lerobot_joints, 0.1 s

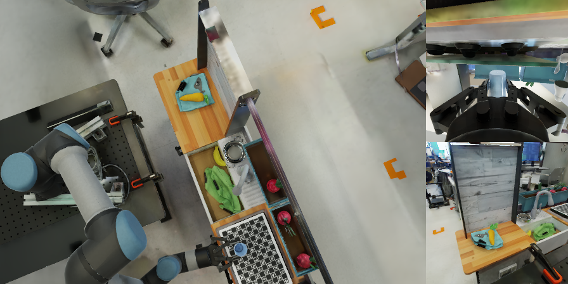R joints -249 -26 93 -72 27 3, 563 -483 103, 99 -10 3, 10 99 -1, 40. Camera 533 -297 1481, 6 17 -98, 94 -33 0
{"j1.pos": -249.1, "j2.pos": -25.9, "j3.pos": 93.4, "j4.pos": -71.8, "j5.pos": 27.0, "j6.pos": 3.5, "grip.pos": 47}

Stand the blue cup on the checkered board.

{"j1.pos": -249.1, "j2.pos": -25.2, "j3.pos": 93.1, "j4.pos": -72.2, "j5.pos": 26.9, "j6.pos": 3.5, "grip.pos": 0}
